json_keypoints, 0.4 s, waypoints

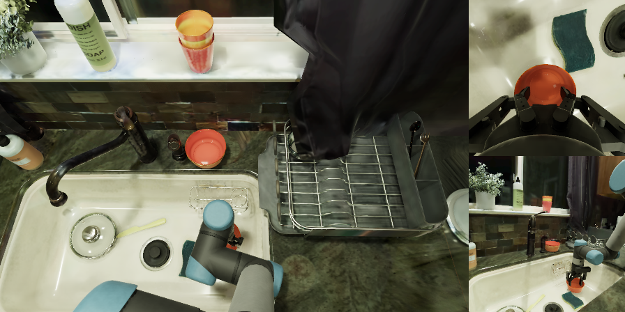R 562 -31 -179, 0 0 -100, 43 91 0, 67. Camera 358 -74 823, 45 1 -89, 1 -100 -1
{"arm": {"points": [561.3, -30.9, -59.0, 543.0, -70.2, -179.1, 580.1, 8.6, -178.9]}}

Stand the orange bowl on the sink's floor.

{"arm": {"points": [562.0, -31.6, -30.2, 548.1, -60.8, -150.3, 576.2, -2.1, -150.2]}}
